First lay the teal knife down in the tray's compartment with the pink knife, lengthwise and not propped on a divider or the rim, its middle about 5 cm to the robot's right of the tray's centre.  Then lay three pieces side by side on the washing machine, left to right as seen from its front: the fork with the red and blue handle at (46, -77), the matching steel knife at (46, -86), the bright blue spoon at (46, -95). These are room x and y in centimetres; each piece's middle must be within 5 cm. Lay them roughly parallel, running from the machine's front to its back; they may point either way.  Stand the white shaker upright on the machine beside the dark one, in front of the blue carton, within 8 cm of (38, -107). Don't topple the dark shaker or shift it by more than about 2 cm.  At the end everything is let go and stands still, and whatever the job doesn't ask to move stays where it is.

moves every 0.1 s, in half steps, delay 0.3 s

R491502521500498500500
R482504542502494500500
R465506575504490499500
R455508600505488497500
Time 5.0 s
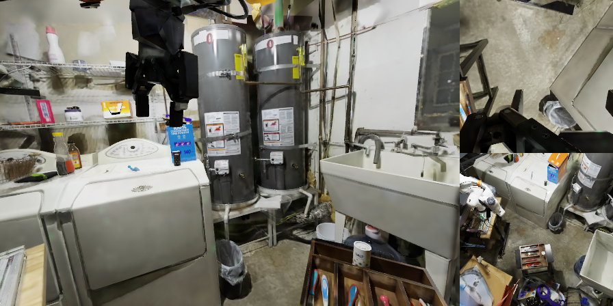C510 R470502330482598513419478555084e372411280

R443510626507484496500
R434512640507480496500
R427512652509478496500
R424512657511476495500
R424514657511472495500
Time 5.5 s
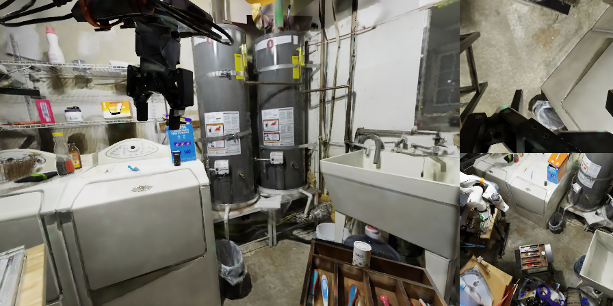C510 R463503345482597513414478547084e373411280

R426516657511472495500
R426520657511470495500
R426522659511468495500
R426522659511466495500
R427520660511462495500
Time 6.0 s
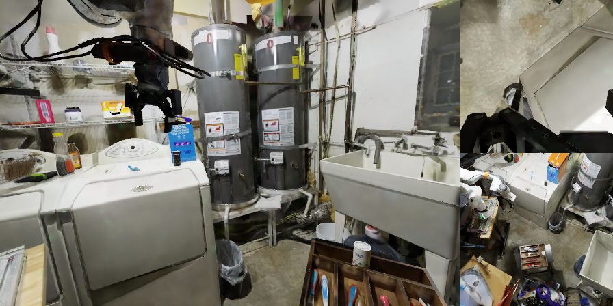C510 R449505374482597516406478528084e378410283

R427518662512460497500
R427518662512460497500
R428522664512458497500
R426524665511458495500
R424526665511458495500
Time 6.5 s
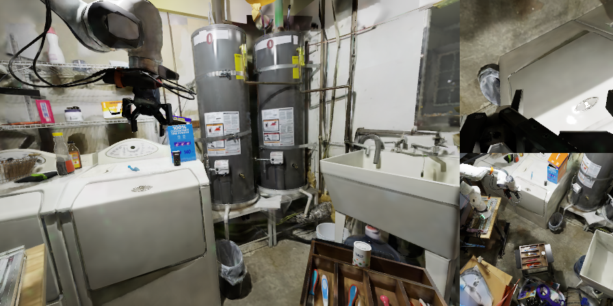C510 R433509401482597518402481505084e385407293

R420528666514458497500
R418528667514458497500
R417530665514458497500
R415532665512458497500
R412534666512460497500
